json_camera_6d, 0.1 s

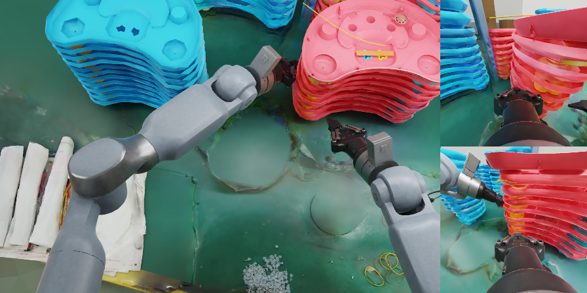R 279 -69 1104, -30 -53 79, 93 -34 12, 0. L 217 -224 1150, 63 -31 71, 64 73 -25, 0. Camera 1139, 0 -33 -94
{"right": {"position": [0.279, -0.069, 1.104], "rotation": [-0.202, -0.776, -0.598, 0.934, -0.336, 0.121], "gripper": 0.000}, "left": {"position": [0.217, -0.224, 1.150], "rotation": [0.437, -0.612, -0.659, 0.641, 0.726, -0.249], "gripper": 0.000}}

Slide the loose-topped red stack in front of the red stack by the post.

{"right": {"position": [0.279, -0.070, 1.104], "rotation": [-0.202, -0.775, -0.599, 0.934, -0.336, 0.121], "gripper": 0.000}, "left": {"position": [0.225, -0.219, 1.150], "rotation": [0.438, -0.613, -0.657, 0.645, 0.724, -0.246], "gripper": 0.000}}
